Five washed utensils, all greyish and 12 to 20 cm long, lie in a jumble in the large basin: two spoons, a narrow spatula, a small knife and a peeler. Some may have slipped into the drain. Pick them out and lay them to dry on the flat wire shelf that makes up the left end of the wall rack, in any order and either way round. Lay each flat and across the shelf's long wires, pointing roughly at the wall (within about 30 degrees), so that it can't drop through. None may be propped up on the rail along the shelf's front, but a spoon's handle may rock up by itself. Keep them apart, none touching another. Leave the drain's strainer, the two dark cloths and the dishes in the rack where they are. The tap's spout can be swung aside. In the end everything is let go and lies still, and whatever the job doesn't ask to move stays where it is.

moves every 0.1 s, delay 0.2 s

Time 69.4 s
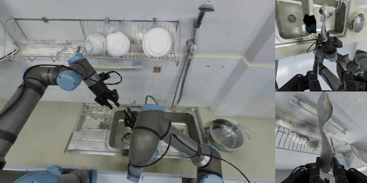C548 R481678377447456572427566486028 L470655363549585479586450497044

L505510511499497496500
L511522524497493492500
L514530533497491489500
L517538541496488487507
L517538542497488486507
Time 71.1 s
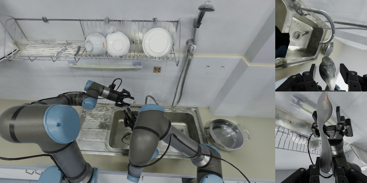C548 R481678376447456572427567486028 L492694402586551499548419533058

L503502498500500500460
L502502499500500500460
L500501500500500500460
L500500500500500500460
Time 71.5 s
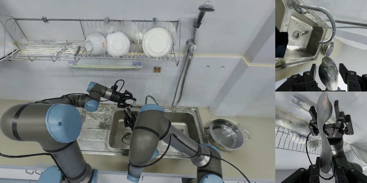C548 R481678376447456572427567486028 L495696401586551499548419533055

L500500500500500500460
L500500500500500500460
hold
hold
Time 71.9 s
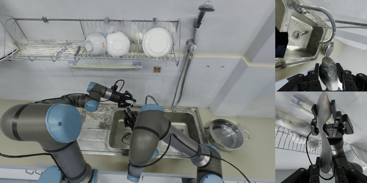C548 R481678376447456572427567486028 L495696401586551499548419533041

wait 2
R500500500500500500516
R500500500500500500516
R500500500500500500516
R500500500500500500510
R503502496 L496499502
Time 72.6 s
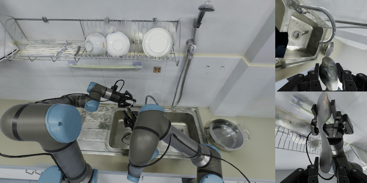C548 R481678376447456572427567486039 L495696401586551499548419533041

R506505493 L492497504
R517509493496501500500 L480489506501500502490
R526511495492501500500 L471481506503500504490
R543511508482501500500 L456469501506500508490
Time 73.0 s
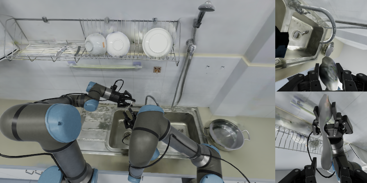C548 R483679375446456572427566486044 L493695401586551499548419533041

R552509520476501500500 L449461497508500510490
R563507535469501500500 L443453491509500512490
R565506540467502500500 L442452488510500513490
R568508540465503500500 L441450485510500514490
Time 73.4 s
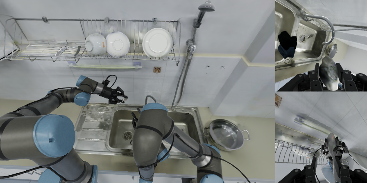C548 R498684379447475581428563471044 L478684401581559503556422527041

R567510536465505499500 L441450486511500514490
R566519525465510498500 L441450486510500514490
R565525517465514496500 L441451486510500514490
R564534505465519494500 L441450485510500515490
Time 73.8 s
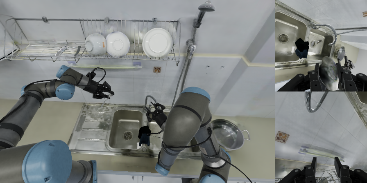C548 R519687392449509586428549452044 L459669396571570510568429520041

R565537500465521492500 L441450485511500515490
R564540495465523491500 L441450486511500515490
R564540496466523491500 L440450486510500514490
R562540496466523491500 L439452490509501514490
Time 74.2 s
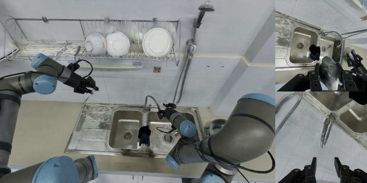C548 R545701396474556578419532450044 L435648389555581520581443510041

R562540495466522491500 L437454493508501513490
R558544497469522495500 L435458500507501513490
R555547499472522498500 L433460503506500513490
R546558503480523504500 L431463508506501513490
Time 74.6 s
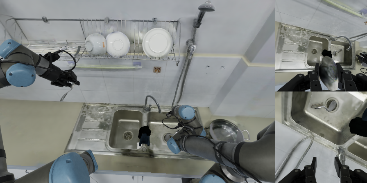C548 R568716395502587550410524463044 L413631385540587529590457504041

R540563506485523508500 L430464509505501513490
R533571509492523512500 L430465511505501513490
R531571512494523513500 L430464510505501513490
R529573512496524514500 L430464511505501513490
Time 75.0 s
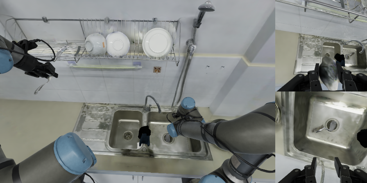C548 R584738397508597525402512485044 L388618387526590535596473501041

R529573512496524514500 L429464510505501513490
R528573512496524513500 L433466515504501513490
R528572512496523511500 L436469518504501512490
R526568513496522506500 L449477533503501510490
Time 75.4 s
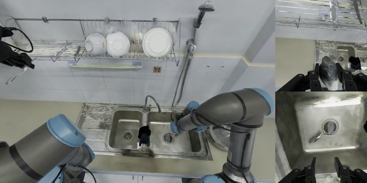C548 R594764401497598517401495515044 L362605390511591540599489499041

R525565514496521502500 L457483543503501509490
R523562515495520497500 L473493561502501507490
R523561516494519495500 L480498570502501506490
R523561516494519494500 L486502577501500505490
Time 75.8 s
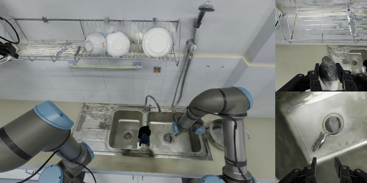C548 R603789406495599513410490542044 L343596402500590543600502497041

R523560515494519495500 L485502577501500505490
R521555513495518495500 L486502577501500505490
R519550512495516496500 L487503577501501504490
R514536509497511497500 L488506571501500504490
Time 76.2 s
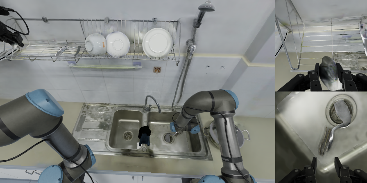C548 R611811412504600506422499563044 L337597429494589544600509497041

R510525506498508498500 L489509566501500503490
R504510502499503498500 L492514553
R503504501 L495518544
L497521527
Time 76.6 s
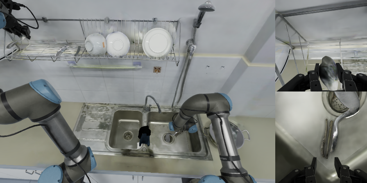C548 R615823415508600502431504572044 L332598452490589545599513497041

L498519518
L499515508
L500511503
L501504500
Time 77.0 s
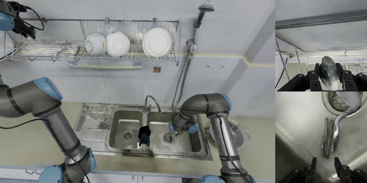C548 R616824415509600501432506573044 L330606465490588546599514496041

hold
hold
hold
hold
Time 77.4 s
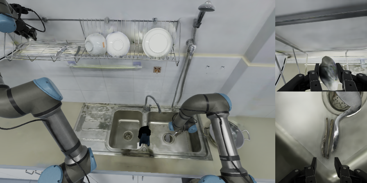C548 R616824415509600501432506573044 L330608465490588546599514496041

R501506502500502501493 L500503500
R502512503500503501493 L499507500
R502520502500504501487 L499515499
R502522500499503500494 L500519499
R502518499500502500495 L500521499
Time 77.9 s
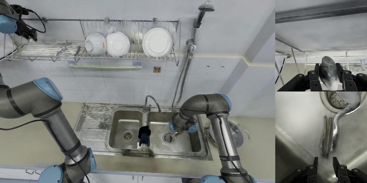C548 R616827417508600501433505574037 L330610465490588546599514496041

R501513499 L500521500
R501509498 L500516499
R501508499 L500512499
R501505499 L499507500
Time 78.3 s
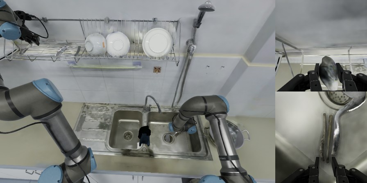C548 R617832417508600501435505576031 L330617465490588546599514496041

R500504499 L499505500
R500503498 L499502500
R500503498
R500502498
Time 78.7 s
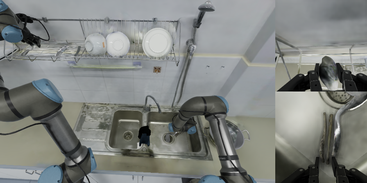C548 R617834417508600501435505576031 L330620465489588546599514496041

R500502498
hold
hold
hold
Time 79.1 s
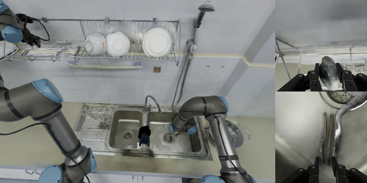C548 R617834417508600501435505576031 L330620465489588546599514496041

R500500500500500500469 L501500500500500500514
R500500500500500500469 L501500500500500500512
R500500500500500500470 L501500500500500500512
R500500500500500500479 L500500500500500500505
R500500500500500500479
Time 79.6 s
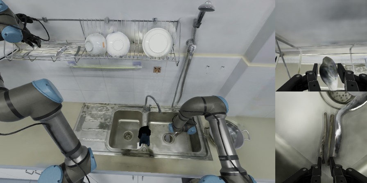C548 R617834416508600501435505576021 L330620465489588546599514497050

R500500500500500500479
R500497500 L501496500
R500494500 L501493500
R500487500 L503484500
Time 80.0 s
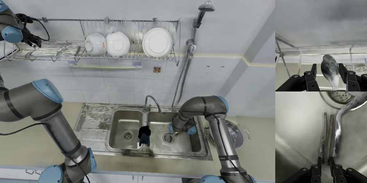C548 R617834416508600501435505576021 L330620465489588546599514497053

R500482502 L503479500
R500478502 L504473501
R500478502 L503472501
R500484502 L502483501
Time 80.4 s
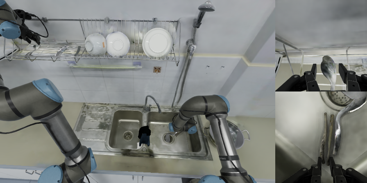C548 R617830416508600500435505576021 L331613465489588546599514497053

R500492502 L500494500
R500498502 L500502500
R500498502
R500498502
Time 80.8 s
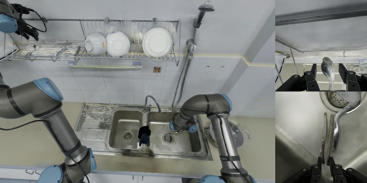C548 R617826416508600500435505576021 L332608465489588546599514496053

R500498502
R500499501
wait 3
R500494500 L500497497
R500488500 L499494494
R498473498499498500490 L501487482
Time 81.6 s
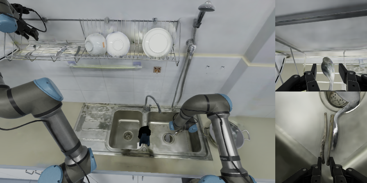C548 R617825416508600501435505576021 L332608465489588546599514497053

R496462497499496500490 L502482472499501500500
R488446492499489500490 L508482455498501499500
R482439488500484501490 L511485446497501498500
R474432481499476501490 L517490433497500497500
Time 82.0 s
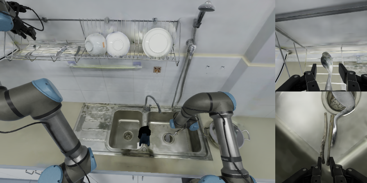C548 R616815416508600500432506574021 L333603458490589545599514496053

R471430479499473501490 L519492429497501496495
R468429476500470501490 L521495426496501496494
R469429476501470502490 L521494427496501496494
R469429474503468504490 L524498430495500496500
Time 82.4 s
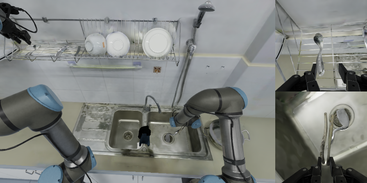C548 R609793410507600501416505555021 L338600438493590542599510495053

R470429473505467504490 L527500432496501496500
R470430471508466506490 L537508441494501495500
R471430471510466506490 L545514448493502494500
R471430470511465508490 L555522458491501492500
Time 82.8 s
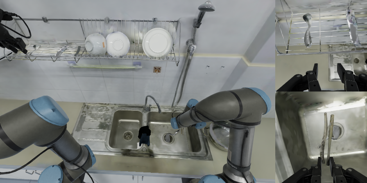C548 R597764399501600508401500513021 L350599409499593536600504493047

R471430469511465507490 L560525462490502491500
R468432472512466507490 L564528465490502491500
R465434475514468507490 L564529466490502491500
R455440483519470507490 L565529466490501491500
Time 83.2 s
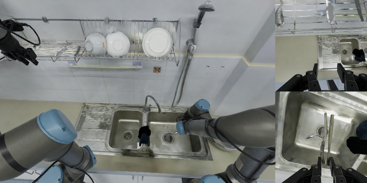C548 R587738388485597519405492468021 L370606394509596526599493491047

R448444489523472508490 L565528466489502491500
R438449497527474509490 L565529467490502491500
R435451501529475509490 L565530469490502491500
R431453503530476509490 L566532474491501492500
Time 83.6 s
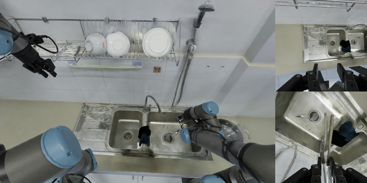C548 R571716382466588533425496434021 L394616382521597513598480491047

R432453503530476509490 L567533477490502492500
R432454502530476510490 L567535481491502493500
R432455501530476510490 L567535483491502493500
R431462499532480510490 L567536484491501493500
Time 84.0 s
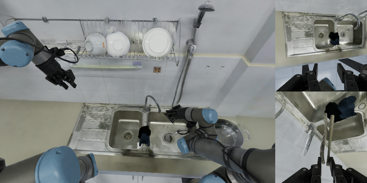C548 R549700382446569548445514418021 L415627374530595502595470492047

R430468498534484510490 L568535484490501492500
R430481495537490511490 L567536484490501492500
R430488494538493512490 L567536484491502493500
R429494492540496514490 L561533485492502494500
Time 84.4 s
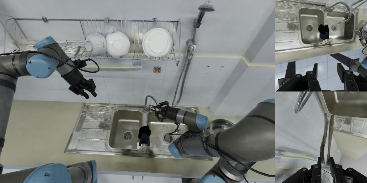C548 R521683382423534554463546419021 L443641368540591489591459494047

R428495492540496515490 L555529487493502494500
R435497492537497513490 L538520491495501496500
R441498492533498512490 L526514494496500497500
R458499494524499508490 L511507497
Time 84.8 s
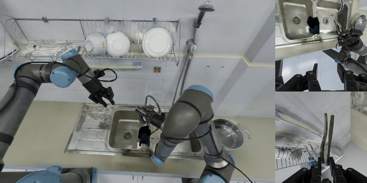C548 R496680379418490556456572447021 L465652364547586480587451496047

R470500495516499506490 L505504499
R488501498506499502490
R494502498
R500502500
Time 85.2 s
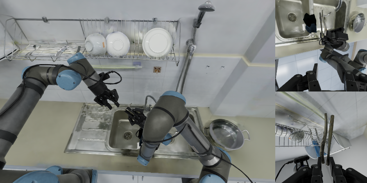C548 R481678376419466548448579469021 L469655362549584478586450498047

hold
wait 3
L502505504499499498500
L503509509498497496500
L506520519496494492500
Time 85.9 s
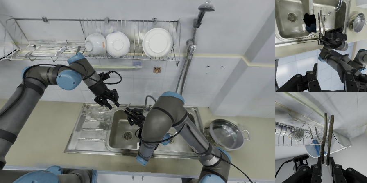C548 R480679376419465547448579469021 L469655363549584478586449498047

L507527527494491489500
L509535533493489486494
L510536535493489485494
L510537535493489485493
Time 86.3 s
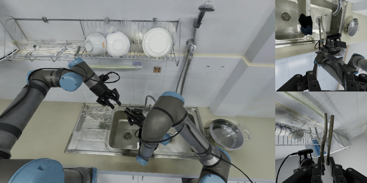C548 R480679376419465547448579469021 L471661369557579478581442506047

L510537536492489485500
L510536535492488485500
L511536535492488485500
L513531526494491488500
